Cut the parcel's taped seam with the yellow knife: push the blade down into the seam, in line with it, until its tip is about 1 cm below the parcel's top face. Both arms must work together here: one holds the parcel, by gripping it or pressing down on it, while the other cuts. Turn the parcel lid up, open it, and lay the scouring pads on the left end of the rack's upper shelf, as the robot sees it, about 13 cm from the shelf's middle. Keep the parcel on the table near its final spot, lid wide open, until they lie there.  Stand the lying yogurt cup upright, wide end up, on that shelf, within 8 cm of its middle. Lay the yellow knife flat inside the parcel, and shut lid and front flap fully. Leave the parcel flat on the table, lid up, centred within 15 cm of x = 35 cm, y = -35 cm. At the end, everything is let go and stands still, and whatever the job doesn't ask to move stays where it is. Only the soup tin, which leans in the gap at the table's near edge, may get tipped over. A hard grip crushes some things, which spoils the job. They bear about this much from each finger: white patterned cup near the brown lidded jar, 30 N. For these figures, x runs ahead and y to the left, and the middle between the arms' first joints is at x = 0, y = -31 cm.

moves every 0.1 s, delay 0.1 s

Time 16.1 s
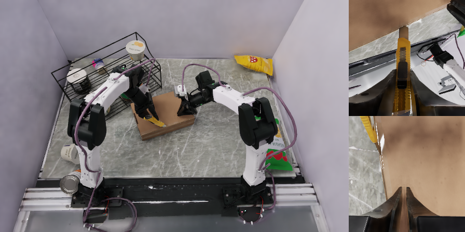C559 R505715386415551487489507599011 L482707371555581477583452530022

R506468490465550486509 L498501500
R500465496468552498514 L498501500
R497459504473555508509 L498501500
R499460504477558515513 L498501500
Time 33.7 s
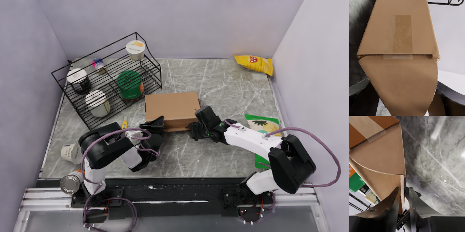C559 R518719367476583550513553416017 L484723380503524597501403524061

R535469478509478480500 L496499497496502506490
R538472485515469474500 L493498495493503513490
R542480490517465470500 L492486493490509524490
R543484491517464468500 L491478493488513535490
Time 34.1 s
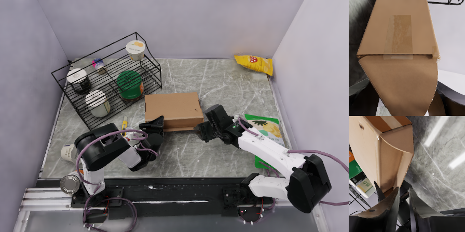C559 R527709362478580555534559427017 L484721380504526596503404526061

R542483490518463468500 L494468496489518544490
R541482490518462469500 L498463498490521550490
R541482491518462469500 L502461500492524552490
R539483492517462469500 L503460499494525553490
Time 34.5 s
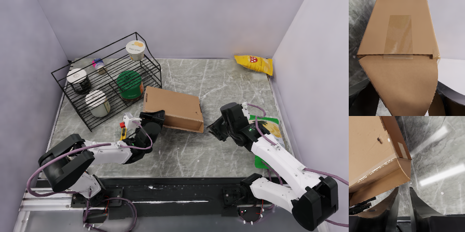C559 R540702361481574564568557454017 L484706380509533594535411528061

R537484493516462468495 L505461500497526553490
R535483494516463468495 L506461500499527552490
R533480496517463468492 L506465500501527551490
R532476499518462469500 L506468500502526550490
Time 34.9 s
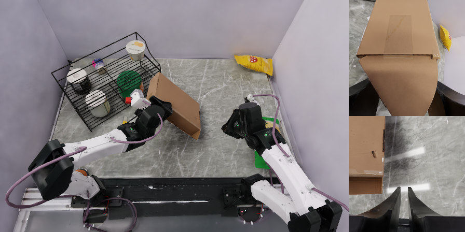C559 R554697360482569570591539485012 L489690381516539591572433516061

R530474501519462469495 L508472501505526549490
R529473502519462470500 L512475503507526547490
R521478501515471478494 L516481502510526546490
R514481501511481486500 L518483501512527544490
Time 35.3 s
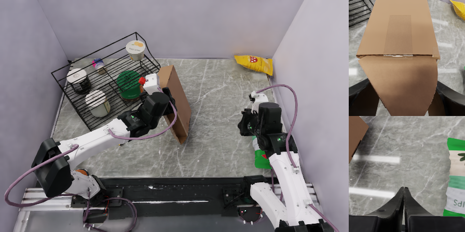C559 R568690360481562576598512515001 L493681382520543588594468494061

R502487501507487493500 L519486499514527544490
R495491501504490497500 L518487499516526543490
R493493502503492499500 L517487499518525542490
R493493502502494501500 L519484498520526540490
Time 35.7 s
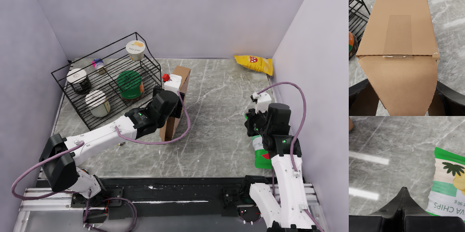C559 R571688360479559578597501525000 L500679381527545585594507467061

R494493502502495501500 L518487499523525540490
R494493502502496502500 L518489500525524538490
R495493502502497501500 L519494499528523536490
R497496501 L520498497529523533490
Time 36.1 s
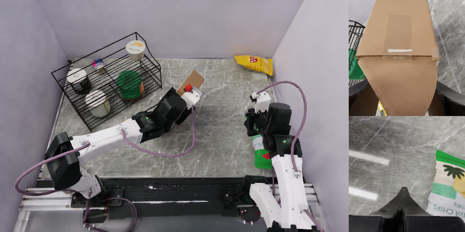C559 R570687361476558578596501528000 L505680378532544584572546448061

R498498501 L519504496531522531490
L519506497533522530490
L517508497535520528490
L517508497537520526490
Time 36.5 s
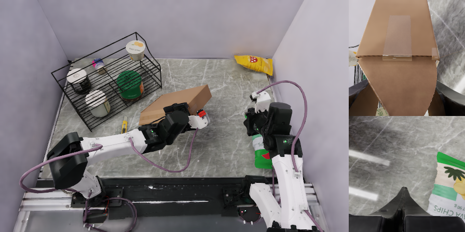C559 R570686361475557578596501530000 L509690373539540583535577447061

L514511497538519523490
L512512498539518522490
L509515499534516517490
L508515499529514513490
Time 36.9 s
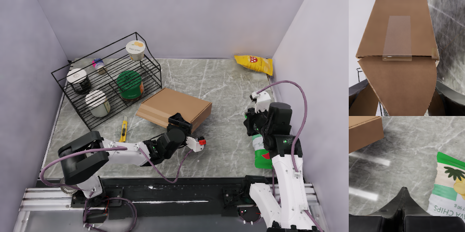C559 R570686361475557578596501530000 L510704371544535583501592461061

L507510500520509505490
L506507501513505498490
L507503502510503495490
L506505502508503494490
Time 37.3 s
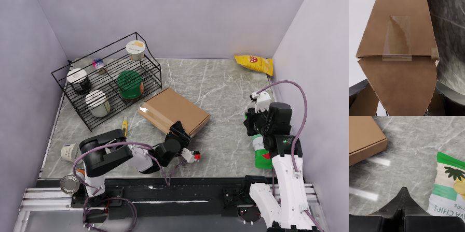C559 R570686361475557578596501530000 L509719369548531582478595477061

L502511500503502498490
L499516499498501502490
L498515498496501504490
L498516497494501505490
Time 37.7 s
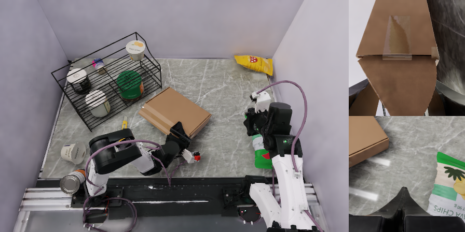C559 R570686361475557578596501529000 L510721370549527583481596480061

L498518497493501505490
L499520497491501506490
L498522496490501506514
L499523496489501506508
L498525496488500506525
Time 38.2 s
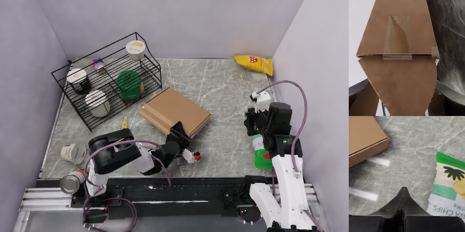C559 R570686361475557578596501529000 L510723370549530582479595478066

L500515499491500503515
L499502497495499499512
L498494493497499497500
L494494489497498498500
